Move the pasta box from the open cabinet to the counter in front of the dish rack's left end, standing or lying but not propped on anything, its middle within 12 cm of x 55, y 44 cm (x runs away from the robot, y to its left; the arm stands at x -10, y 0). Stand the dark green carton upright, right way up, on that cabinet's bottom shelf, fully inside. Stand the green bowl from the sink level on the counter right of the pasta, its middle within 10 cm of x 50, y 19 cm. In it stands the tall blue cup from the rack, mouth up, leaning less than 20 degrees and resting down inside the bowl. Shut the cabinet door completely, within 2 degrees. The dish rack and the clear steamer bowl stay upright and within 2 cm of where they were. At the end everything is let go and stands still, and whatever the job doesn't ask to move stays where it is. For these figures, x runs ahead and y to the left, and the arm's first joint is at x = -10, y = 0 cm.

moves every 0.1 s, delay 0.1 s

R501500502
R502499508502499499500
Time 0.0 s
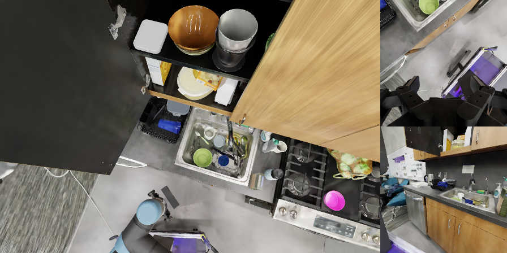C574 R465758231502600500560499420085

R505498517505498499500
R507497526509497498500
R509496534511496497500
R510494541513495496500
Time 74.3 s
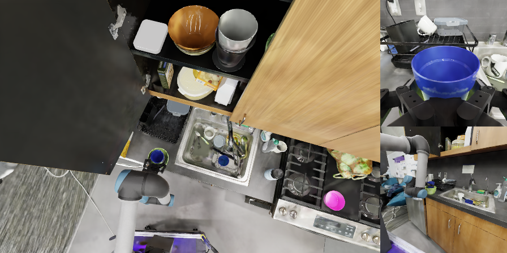C574 R441861301525534590596500473085

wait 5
R499499495
R497499490
R496499486
R495500485
R496499485
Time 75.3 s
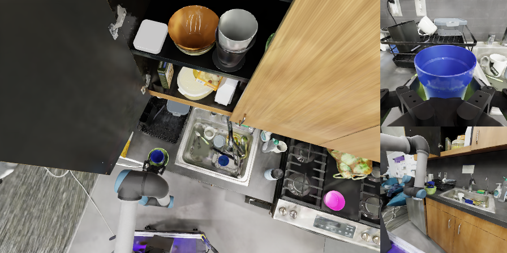C574 R440860297526534591596500473085

R496498485
R495493483
R494488481
R494480479
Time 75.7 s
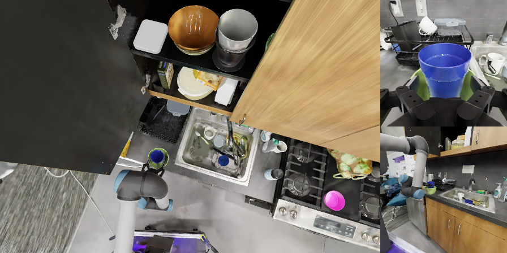C574 R438858291526534590596500473085

R494476478
R493471477
R493470478
R496480487
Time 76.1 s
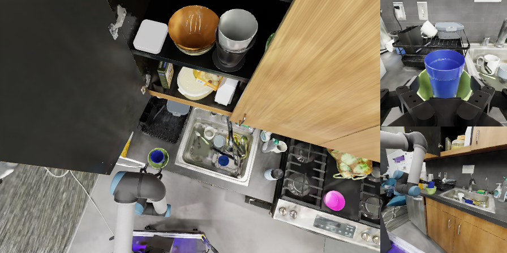C574 R436849283526534590596500473085

R498491495
hold
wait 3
R492492499499499500500
R485484498497499501500
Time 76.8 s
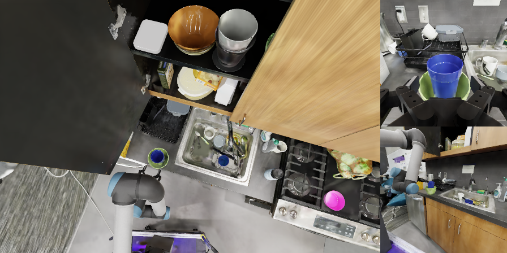C574 R435846282525534590596500473085

R471470496494498501488
R463462494493498502488
R456455493492497502482
R455455493492497502492
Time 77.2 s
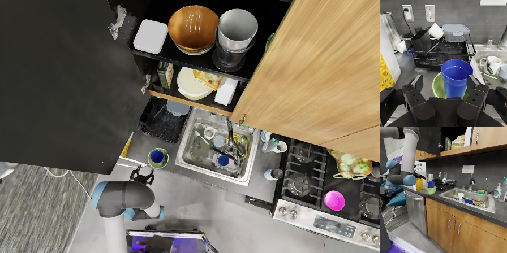C574 R423834280522542588597500476072

R454454493491496502485
R454454493491496502491
R455454495492497502484
R456453496493499501491
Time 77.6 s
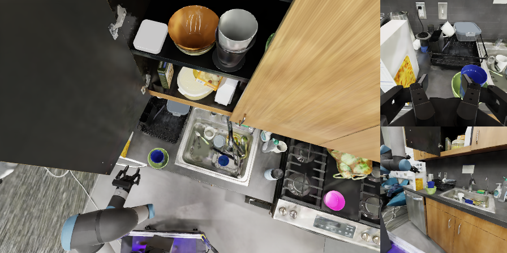C574 R406817278517553583598500480056

R458452501495503500481
R459450505497505500489
R462449514501510499480
R465448518503514499489
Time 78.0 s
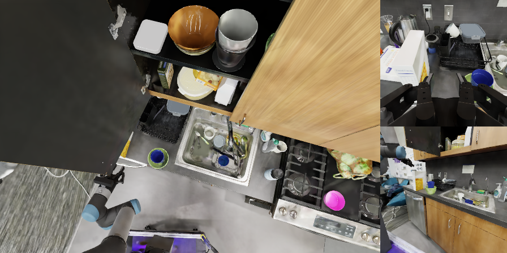C574 R391799279522556580597499475035

R470451524506518497480
R474454526508519497489
R479455526509520496482
R482454524508520497491
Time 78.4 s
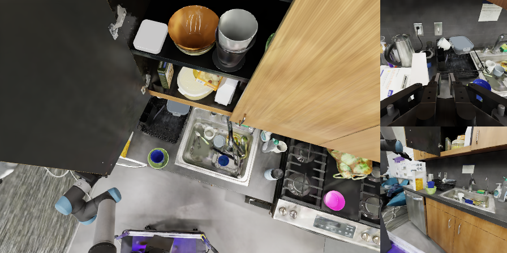C574 R381782288542548577588499452014

R490447518507519497487
R497442512506518497495
R508438502504515497494
R513437496503513498500
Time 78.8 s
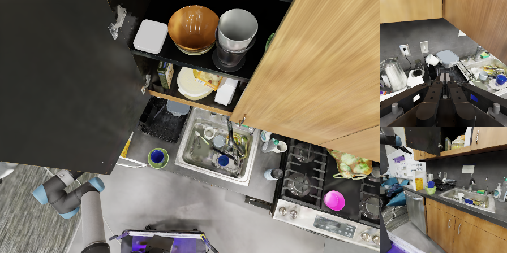C574 R380761293561540568574499433002

R518439491502510499500
R518441491502510499500
R516454492502507499499
R512465495501506499499
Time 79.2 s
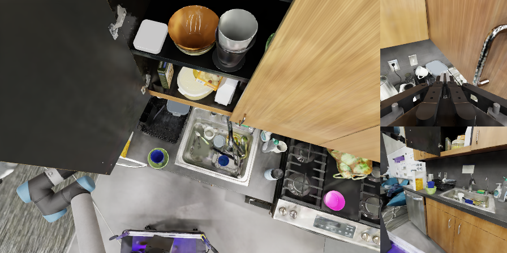C574 R386741289570538561566500425001

R507483498
R503491500
R501498501
R501498501
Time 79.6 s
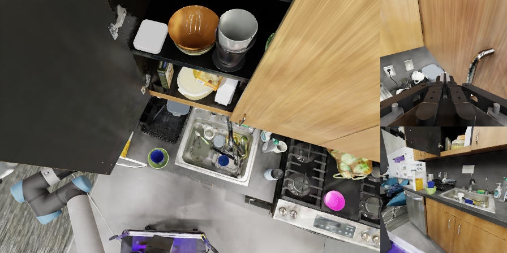C574 R387737289572537559564499423001

R501499501
R501499501
hold
R502499497501499500499
R504500494
R506500492500498500499
R506501494
R507501495499497500499
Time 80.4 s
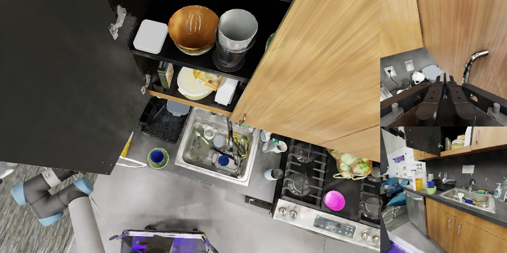C574 R389736287570537561565500424001

R508502495
R509502495500497500499
R508502495
R508502495500497500499
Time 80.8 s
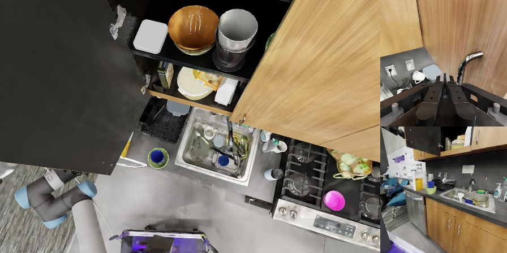C574 R392736285568537563568500426001

R508502495
R511502494499497500499
R514502493499497500499
R516502492500496500499
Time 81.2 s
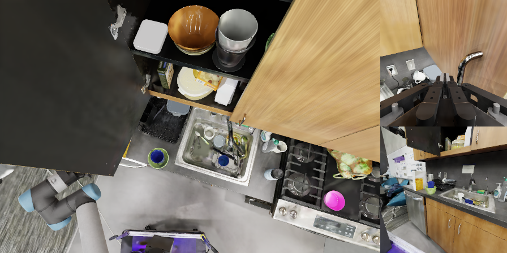C574 R395736283566537565570500429001

R515502493500496500499
R515502493500496500499
R515502493499495500499
R516502493499496500499
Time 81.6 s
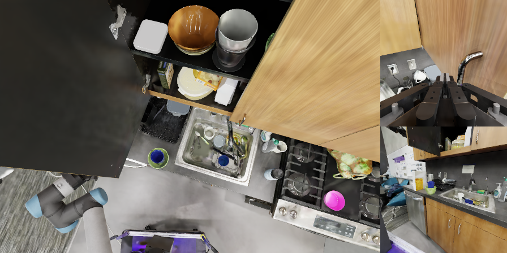C574 R400736281563537568574501432001

R514502493499496500499
R514502494500497500499
R514502494500496500499
R516502495500496500499
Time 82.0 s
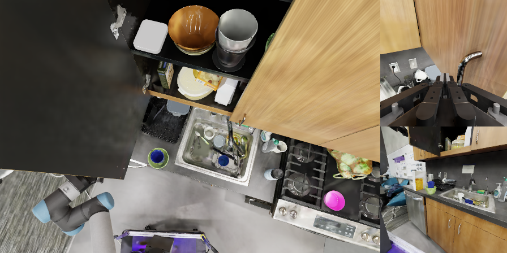C574 R405736279559537571577501436001

R516502495499496499499
R516502495500496499499
R516502494500496500499
R516502494500496500499
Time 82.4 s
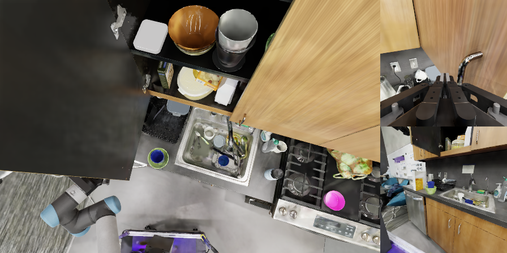C574 R411736277556537574580500440001

R514502495499496500499
R514502496499496500499
R515502496500496500499
R516502496500496500499
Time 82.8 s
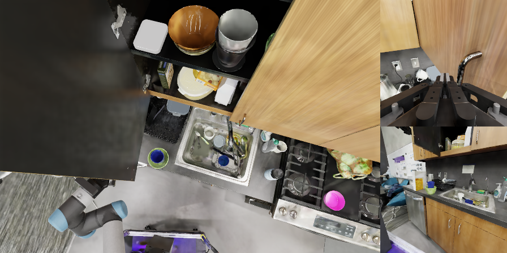C574 R416736275552537577583500444001

R516502496500496500499
R516502497499496500499
R517502497499496500499
R516502496499496500499
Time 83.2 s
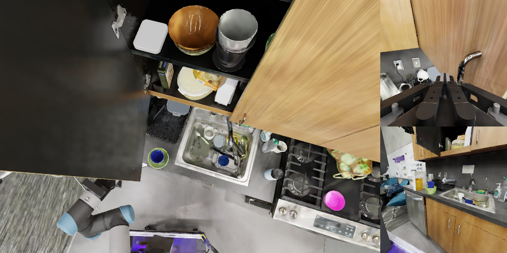C574 R422736274548537579586500448001

R515502496500496500499
R514502497500496500499
R515502498500496500499
R516502498500496500499
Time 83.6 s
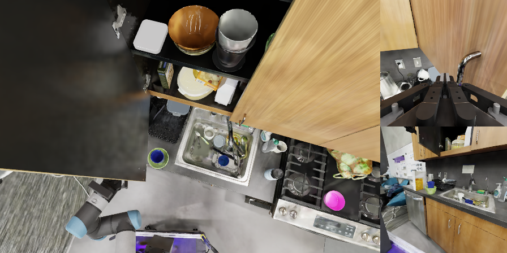C574 R428736273544537582588501453001

R517502499500496499499
R517502499500496499499
R516502499499496500499
R516503498499496500499
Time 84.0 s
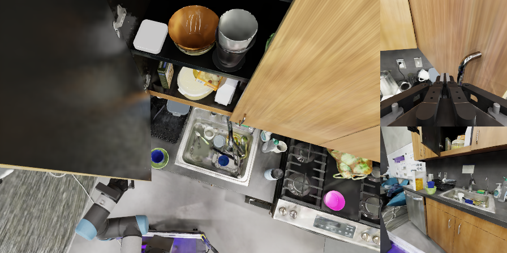C574 R434736273540537584590500457001

R514503498499496500499
R515503499500496500499
R515502500500496500499
R516502500500496500499
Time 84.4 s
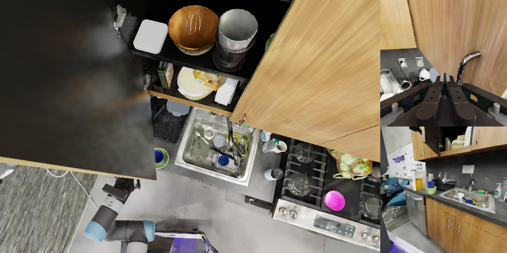C574 R439736273535537586592500462001

R516503500499496500499
R516503500499496500499
R516503501499496500499
R516503500500496500499
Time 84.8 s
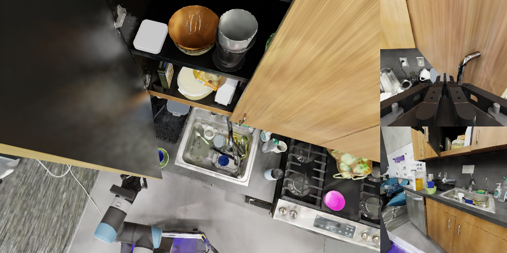C574 R445736273531537588594500467001

R515503500500497500499
R514503501500497500499
R514503502499496500499
R515503502499496500499
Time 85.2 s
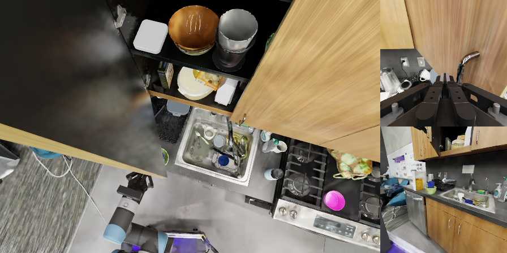C574 R450736274527537589596500471001

R516503502499496500499
R516503503500496500499
R516503503499496501499
R515504502499496501499
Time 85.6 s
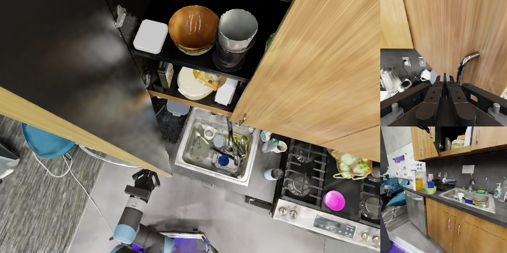C574 R456736275523537590597500476001

R514503502499496500499
R514503503500496500499
R514502504500496500499
R515503505500496501499
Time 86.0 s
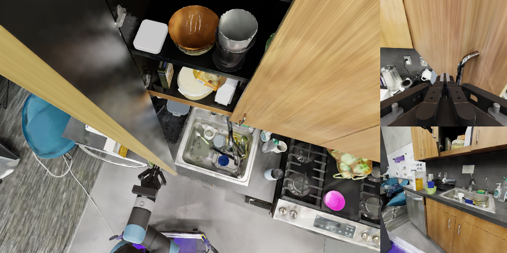C574 R461736276518537591598500481001

R516503505499496500499
R516503505499496500499
R516502505499496500499
R516502506500496501499
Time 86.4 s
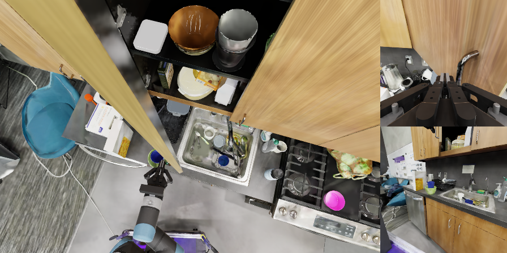C574 R467736277514537592599500486001

R514502505500496501499
R514502506500496500499
R514502506499496500499
R515502508499496500499
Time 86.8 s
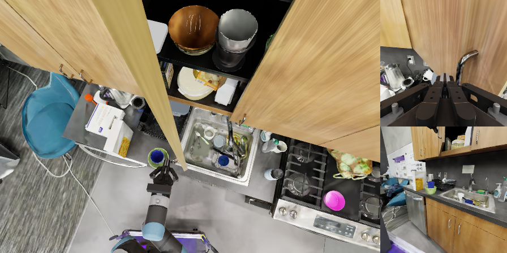C574 R472736279509537593600500491001

R515502507499496501499
R515502508500496500499
R516502507500496500499
R516502508500496500499
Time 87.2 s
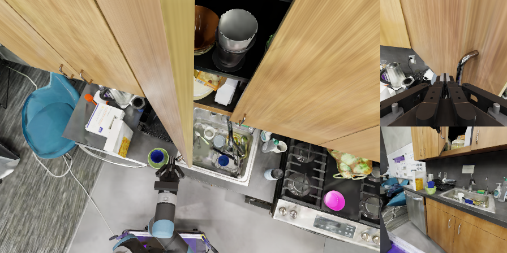C574 R477736282504537593600499496001

R514502506499496501499
R513502507499496501499
R513502508500496501499
R515502509500496500499
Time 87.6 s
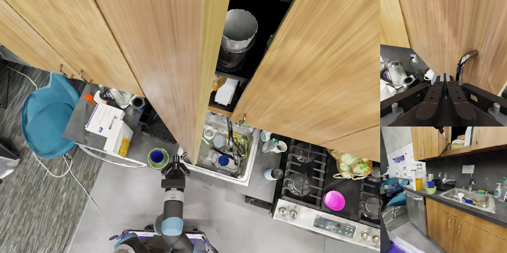C574 R482736284499537593600500501001

R515502509500496500499
R515502509499496500499
R514502509500496501499
R514502509500496501499
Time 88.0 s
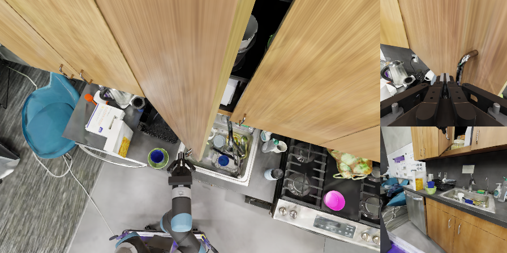C574 R487736287495537593600500506001

R513502508500496500499
R513502509499496500499
R513502510499496500499
R513502511500496501499
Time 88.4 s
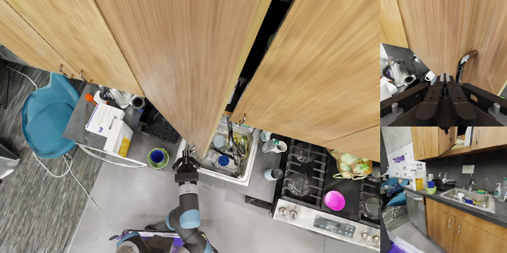C574 R492736290490537592599499511001

R513502510500496501499
R513502510500496501499
R514502510499496500499
R514503511500496500499
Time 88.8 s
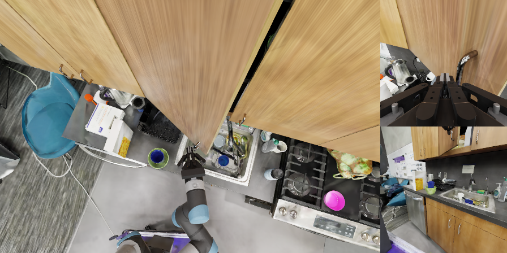C574 R496736294486537592599500516001

R512503509500497501499
R510503508500497501499
R508502507
R507502506499498500499
